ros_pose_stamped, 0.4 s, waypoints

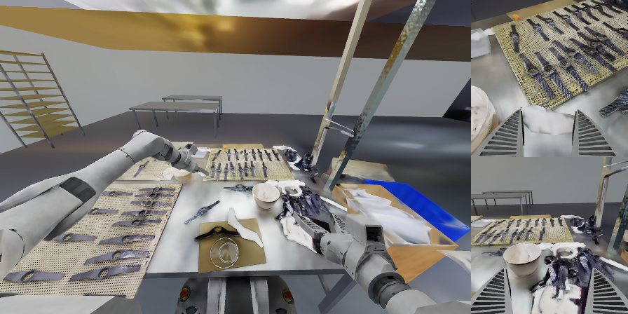R 213 -255 202, 93 1 -36, 0 -100 -2, 119. L 585 221 112, 60 -29 -75, -47 -88 -3, 77. Base. Camera -120 25 613, 87 -1 -49, 1 -100 3
right_pose: {position: {x: 0.2130, y: -0.2547, z: 0.2015}, orientation: {x: -0.824, y: 0.003, z: -0.566, w: 0.008}}
right_gripper: {position: 0.1191}
left_pose: {position: {x: 0.5854, y: 0.2208, z: 0.1119}, orientation: {x: 0.905, y: -0.231, z: 0.349, w: 0.072}}
left_gripper: {position: 0.0768}
base: {forward: 0.0000, left: 0.0000, turn_left: 0.000}

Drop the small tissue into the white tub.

right_pose: {position: {x: 0.2130, y: -0.2546, z: 0.2015}, orientation: {x: -0.824, y: 0.003, z: -0.567, w: 0.008}}
left_pose: {position: {x: 0.6074, y: 0.2728, z: 0.1239}, orientation: {x: 0.917, y: -0.092, z: 0.388, w: 0.032}}
left_gripper: {position: 0.0731}
